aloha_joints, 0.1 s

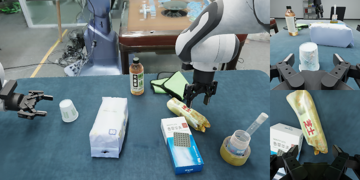R joints 2 20 -3 -120 6 126 -71, 516 -249 102, -25 7 -97, 33 -93 -16, 76. L joints 22 55 16 -84 -65 74 104, 566 368 92, 1 -97 -26, -100 -1 0, 85. Camera -41 11 676, 76 -1 -65, -5 -100 -3
[0.376, 0.962, 0.285, -1.470, -1.132, 1.292, 1.822, 1.00, 0.030, 0.348, -0.052, -2.101, 0.107, 2.195, -1.235, 0.89]

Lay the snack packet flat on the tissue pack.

[0.455, 1.159, 0.226, -1.215, -1.162, 1.188, 1.764, 1.00, 0.057, 0.317, -0.037, -2.174, 0.051, 2.338, -1.292, 0.89]
